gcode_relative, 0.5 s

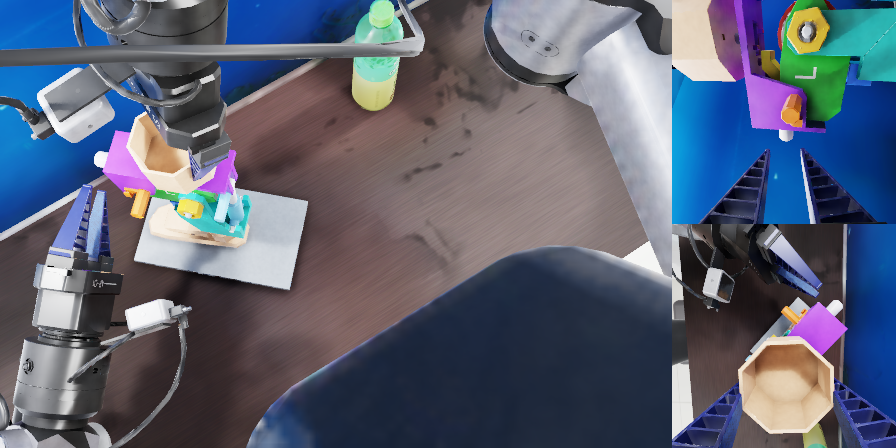R 438 4 297, -5 30 -95, 100 4 -4, 75. L 474 108 212, 73 -66 18, 10 -15 -98, 33. Camera 136 6 878, 25 -15 -96, -52 -85 0

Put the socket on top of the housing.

T1 G91 G1 X0.7 Y0.1 Z-7.2 A0.0 B0.0 C0.0 S34.2
T2 G91 G1 X0.0 Y0.0 Z0.0 A0.0 B0.0 C0.0 S34.4
